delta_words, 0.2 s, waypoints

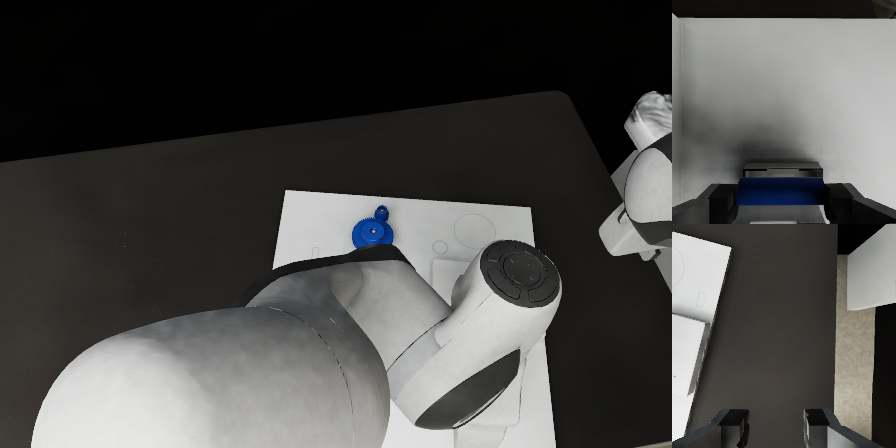R 399 619 356, 0 100 -1, 98 0 18, 30. L 154 721 228, 0 100 -1, -9 -1 -100, 48. Camera 765, 0 85 53, 100 0 0

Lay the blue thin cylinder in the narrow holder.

R right 0 tipaway 0 open 1 L left 1 down 3 near 1 tipaway 0 close 44
